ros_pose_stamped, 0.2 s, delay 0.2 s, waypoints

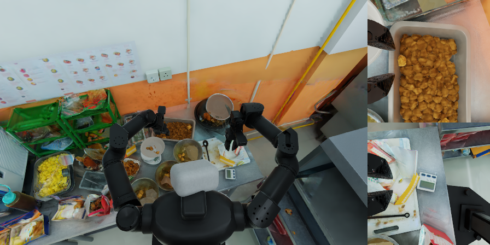R 410 -260 194, -22 -2 -97, -10 99 0, 19. L 587 166 96, 26 -4 -97, -15 -99 0, 41. Camera -114 29 1268, 56 -1 -83, -2 -100 -1
right_pose: {position: {x: 0.4102, y: -0.2599, z: 0.1942}, orientation: {x: 0.051, y: -0.992, z: 0.004, w: 0.114}}
right_gripper: {position: 0.0192}
left_pose: {position: {x: 0.5872, y: 0.1661, z: 0.0961}, orientation: {x: 0.988, y: -0.077, z: 0.130, w: 0.010}}
left_gripper: {position: 0.0409}

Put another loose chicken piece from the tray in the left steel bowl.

right_pose: {position: {x: 0.4104, y: -0.2602, z: 0.1940}, orientation: {x: 0.051, y: -0.992, z: 0.005, w: 0.113}}
right_gripper: {position: 0.0195}
left_pose: {position: {x: 0.5863, y: 0.1672, z: 0.0875}, orientation: {x: 0.989, y: -0.077, z: 0.127, w: 0.008}}
left_gripper: {position: 0.0411}
